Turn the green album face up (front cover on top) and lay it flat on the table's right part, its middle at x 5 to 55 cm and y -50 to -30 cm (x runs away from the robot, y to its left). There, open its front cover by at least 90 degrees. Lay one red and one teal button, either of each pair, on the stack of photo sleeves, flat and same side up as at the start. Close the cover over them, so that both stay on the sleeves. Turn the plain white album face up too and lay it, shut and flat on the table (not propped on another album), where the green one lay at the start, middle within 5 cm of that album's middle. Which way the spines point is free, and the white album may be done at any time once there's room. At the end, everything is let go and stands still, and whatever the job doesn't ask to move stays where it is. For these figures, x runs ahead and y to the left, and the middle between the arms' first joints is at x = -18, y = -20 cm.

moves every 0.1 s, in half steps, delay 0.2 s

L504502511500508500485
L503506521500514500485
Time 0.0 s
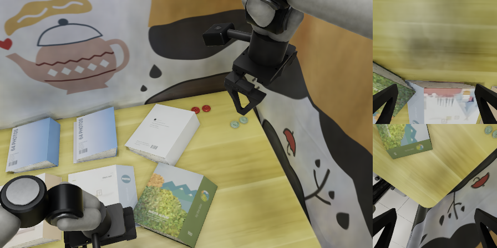C551 R528612353497600499558503581089e569548290 L456678309503600499403502476089e408603242

L505508530500518500491
L505504532502518500500
L505504532502520500485
L505506530501520502485
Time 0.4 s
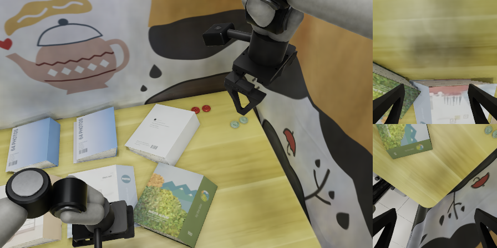C551 R528612353497600499558503581089e569548290 L457679312503600498401503486073e409608246

L505506532501518502491e513508540
L507506530502518500500e513502540
L504502534502520500484
L504502534502520500484
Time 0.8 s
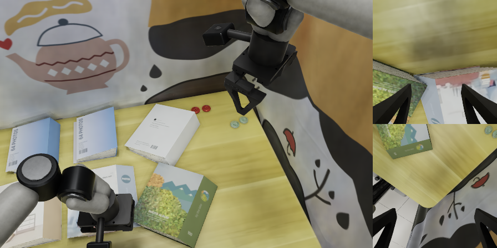C551 R528612353497600499558503581089e569548290 L458681318503600498400503499057e412613253

L505504532501520502491
L504506528501518502500
L506506528501518502485
L505506530501520502485e519496540
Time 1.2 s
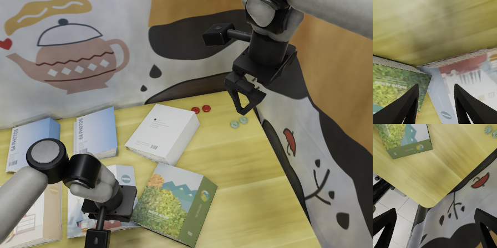C551 R528612353497600499558503581089e569548290 L459681324503600499401503512040e415615261

L505508532501520502491e521494542
L505502530502520500500
L505504530500518500486
L506506528500518500486
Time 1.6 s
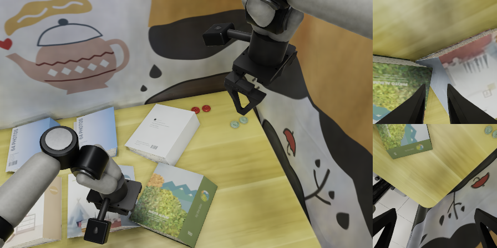C551 R528612353497600499558503581089e569548290 L460683329502600499403502525025e419616268

L506506528501516502492
L508506525502514500500
L505506522500512500500
L499500514500508502500
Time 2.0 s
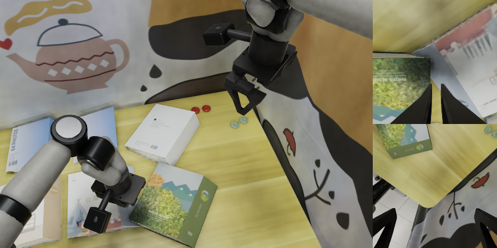C551 R528612353497600499558503581089e569548290 L462685335501600499407501537010e423619274

L500502510500508502490
L500508508500508502490
L498510508500506502500
L500508508500506502500
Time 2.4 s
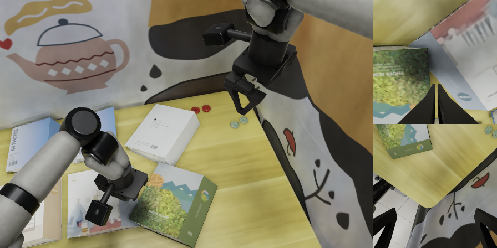C551 R528612353497600499558503581089e569548290 L462685338501600500409501542001e425617277

L498508508500506502500
L499508506500506502500
L499508504500506500500
L501508504
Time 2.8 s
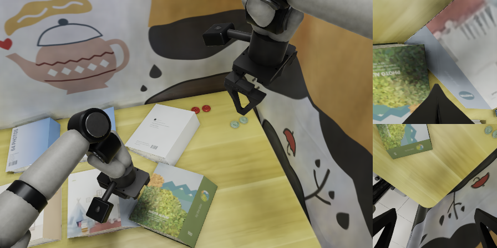C551 R528612353497600499558503581089e569548290 L463687340501600501411501545000e427617279

L501506504498506501500e506494508
L503508503498506501500e508492508
L501508506
L499504512502502500500
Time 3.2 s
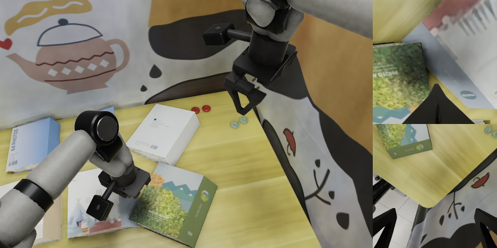C551 R528612353497600499558503581089e569548290 L463688341501600499413501549000e428617280

L500506510500504500500
L500506508e504472509
L504510501498504500500e505458512
L498502510502504500500
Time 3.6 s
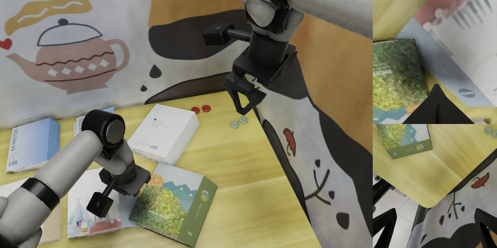C551 R528612353497600499558503581089e569548290 L463690343500600500414500551000e429617281

L494492515
L496496507
hold
hold
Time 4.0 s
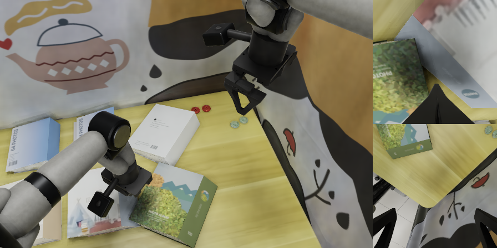C551 R528612353497600499558503581089e569548290 L463690343500600500415500553000e430613282

L500514500
L500526500
L500532498
L503526495e508480508
L508526494e510474511
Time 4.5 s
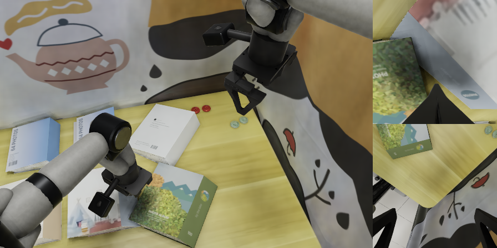C551 R528612353497600499558503581089e569548290 L463692344500600501415500553000e430613283

L508516500
L508506510
L513508491500504500500
L516506483500508500500e501478502
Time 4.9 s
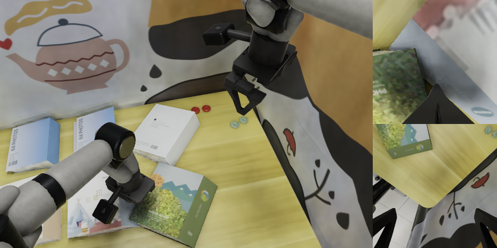C551 R528612353497600499558503581089e569548290 L465698342500600500415500553000e432611284

L520504478500510500500e501474502
L521498482500510500500
L522496485500510498500
L527500482500512498500
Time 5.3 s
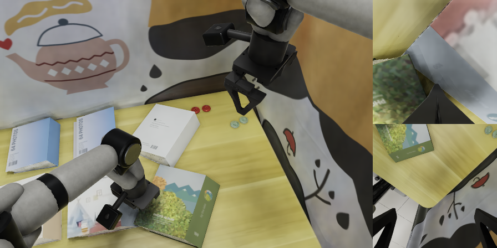C551 R528612353497600499558503581089e569548290 L468699339500600499418500557000e432609284

L526502479500512500500
L518500486500510500500
L520500486500510500500e507482506
L524500487500512500500e509482506
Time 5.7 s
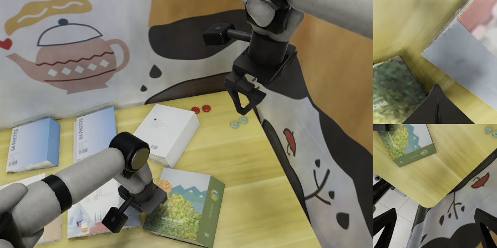C551 R528612353497600499558503581089e569548290 L473699336501600499422501563000e433609284

L531498483500512500500
L532498485500512498500
L528500484500510498500
L530498487499510498500
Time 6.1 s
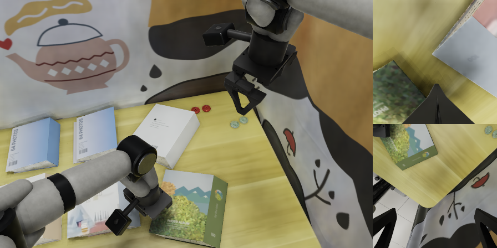C551 R528612353497600499558503581089e569548290 L476699334500600500427500568000e434607285

L531498489500512500500
L536500486500514500500
L536498488500514500500e518488512
L525498492500512500500e514486512
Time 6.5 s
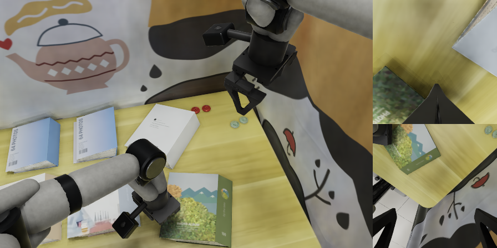C551 R528612353497600499558503581089e569548290 L481699332501600500431501572000e435607286

L526496496500510498500
L526498496500510498500
L526500496502510500500
L528500496500510500500
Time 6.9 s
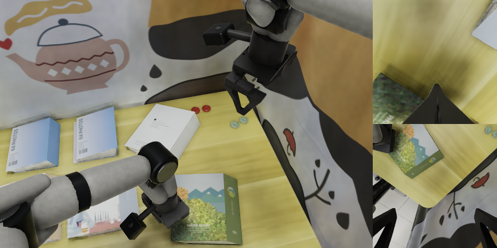C551 R528612353497600499558503581089e569548290 L486699330500600499437501577000e437606288

L526500494500510500500
L522500495500508500500
L514500495500506500500e513488507
L514500495500506500500e514486510
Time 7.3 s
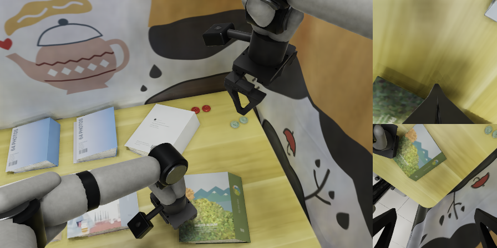C551 R528612353497600499558503581089e569548290 L491699330501600500441500581000e440606289

L515498497498506500500
L517498498
L515500497500504500500
L511500498500504500500
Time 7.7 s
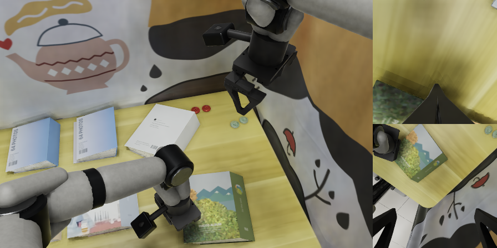C551 R528612353497600499558503581089e569548290 L493699329500600500444500583000e442604290

L509500498500506500500
L509502498
L511500498500504500500
L511502498500504500500
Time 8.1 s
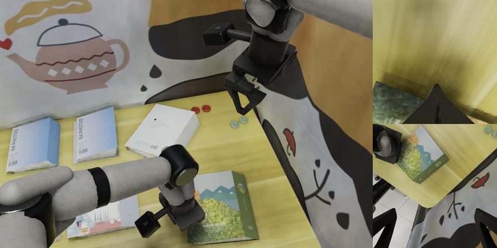C551 R528612353497600499558503581089e569548290 L495699329501600500446501584000e443605291

L511502498500506502500e513490507
L509502498e515488508
L512498501500504500500
L515498499
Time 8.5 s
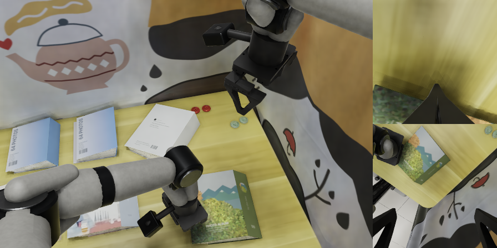C551 R528612353497600499558503581089e569548290 L497699329500600500449500586000e444604292

L511500498500502498500
L506500499
hold
hold
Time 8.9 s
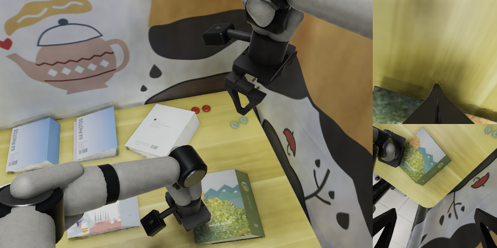C551 R528612353497600499558503581089e569548290 L498699329500600500450500587000e446603293

hold
L499490496506504501514
L494480492512508503509
L491472487514508501509
L482474490516506504500
L480476489514506503500
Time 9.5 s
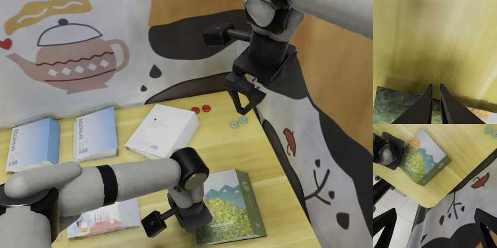C551 R528612353497600499558503581089e569548290 L499696328500600505454495589009e444601292

L489476485521510505509
L491476486529514507509
L495486485519510505507
L496492489523510506512
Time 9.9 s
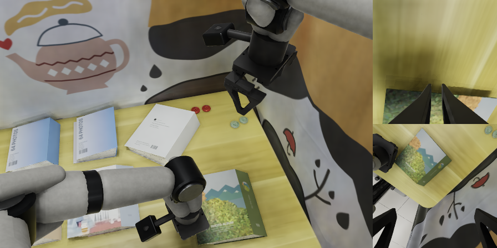C551 R528612353497600499558503581089e569548290 L497692325498598519460482590014e440597288

L500492490532514506512
L508490477534520506517
L503488486537518507512
L503488488537518507518
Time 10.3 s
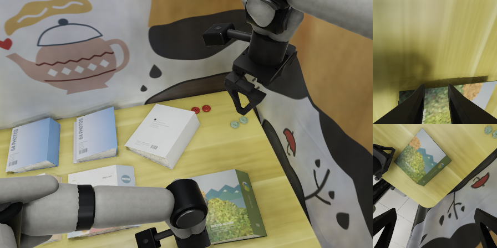C551 R528612353497600499558503581089e569548290 L498690322498593537470464589029e437595286

L506490485535518506512
L502492492522510503507
L504492493520510503512e508486502
L504492493524512504512e513484505
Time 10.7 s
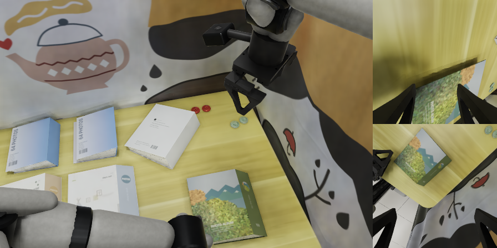C551 R528612353497600499558503581089e569548290 L499689319499582558483443580048e436595284

L507492489523514506507
L512488495524512504512
L510490494522512503511
L507494487518512504507e518492510
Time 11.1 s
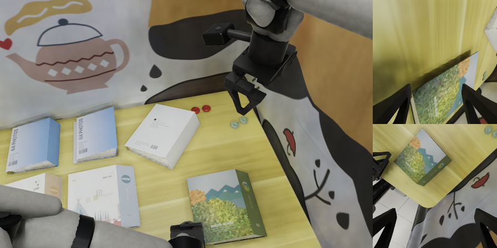C551 R528612353497600499558503581089e569548290 L499688317502572569490431572060e437593284

L509496490516510504500e521490513
L505492495518508504512
L505494497516508502512
L502498492514508503507
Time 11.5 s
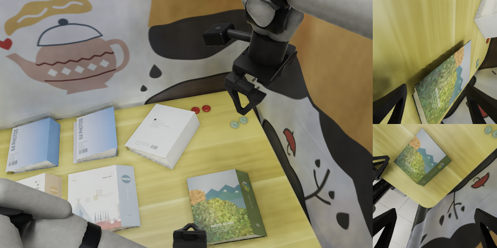C551 R528612353497600499558503581089e569548290 L501686315506563578496423563070e439593286

L506496493516508502500
L506496491516508502500e516504510
L504498491514508503511e518502512
L505496495516508504511
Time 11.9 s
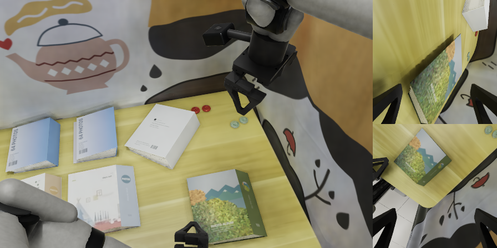C551 R528612353497600499558503581089e569548290 L502685314509554583500416555079e441595287

L500494498516508504507
L500498492515508506500
L503498495516508504500
L503500497508504502500
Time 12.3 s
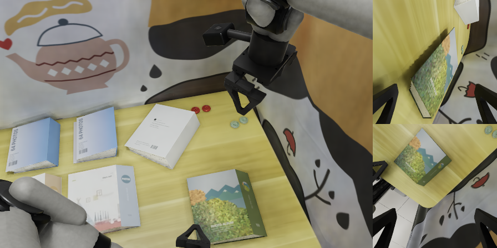C551 R528612353497600499558503581089e569548290 L502685312513546588504411546088e443596288

hold
hold
hold
L504506511503500503500
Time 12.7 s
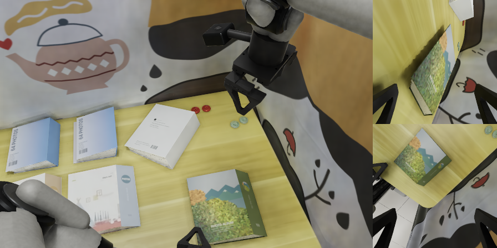C551 R528612353497600499558503581089e569548290 L503685311514542589506409542088e444598289

L508514518503498503500
L509512514
L512510511502498500500
L510514517
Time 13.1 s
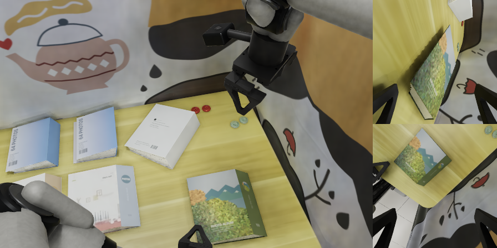C551 R528612353497600499558503581089e569548290 L504686313514541590507409540088e445600290

L509512514502498500500
L508508510e502516500
L508508510
L505506522
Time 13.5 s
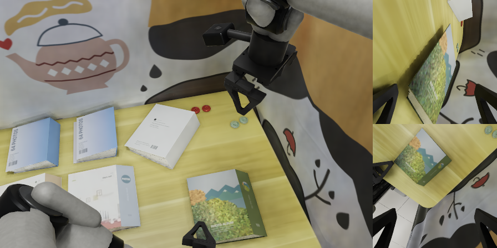C551 R528612353497600499558503581089e569548290 L505688316513539591507408539088e446603291

L504502528
L507498532
L509486523504504501500
L509474513507506504500
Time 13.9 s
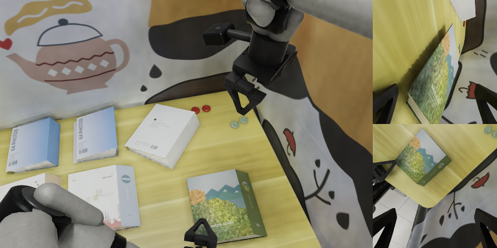C551 R528612353497600499558503581089e569548290 L506689319512540591507409540088e447604291

L512468501509508506500
L515466497509510506500
L515470499507510506500e515474508
L515468499507510506500e517472508
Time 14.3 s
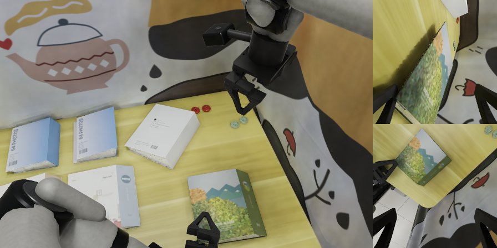C551 R528612353497600499558503581089e569548290 L508685321515537592511407535088e448601292

L516466500509510506500
L515470495507510506500
L515472497507510506500
L517470498506510508500
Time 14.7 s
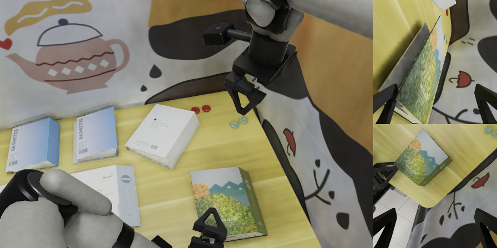C551 R528612353497600499558503581089e569548290 L511679321519532593517406530089e450598293

L513478499505506505500
L513480499505506505500
L520476501507508506500
L524472502509512506500
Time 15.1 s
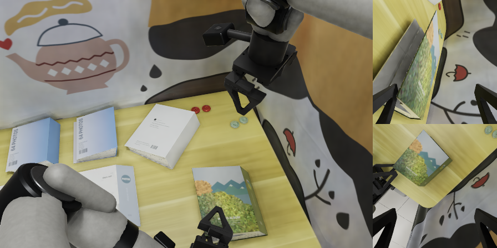C551 R528612353497600499558503581089e569548290 L513676321523530593522406525089e452595293

L526470504509512506500
L520474503509510506500
L519490509507508504500
L516506512505506503500
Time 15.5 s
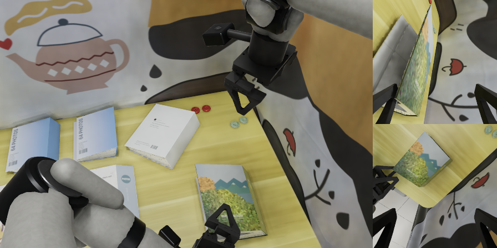C551 R528612353497600499558503581089e569548290 L516671321527527592528406519089e455593294

L514512518505506503500
L513512515503504503500
L510514511501504502500
L510512509501504502500e521496505
